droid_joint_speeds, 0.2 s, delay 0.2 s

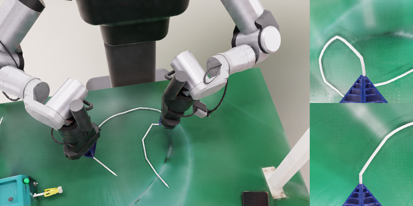R joints -34 -48 32 -113 -53 94 97, 335 -195 66, 3 3 -100, -68 73 0, 3. L joints -38 36 -44 -117 56 92 -56, 261 40 64, -5 -23 -97, 98 -20 0, 3. Camera 804 -78 1123, -50 9 -86, 17 99 0

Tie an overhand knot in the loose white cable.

[-0.54, 0.39, 0.35, 0.60, -0.12, -0.07, -1.01, 1.00, -0.20, -0.01, -0.17, 0.17, 0.14, -0.08, 0.28, 1.00]
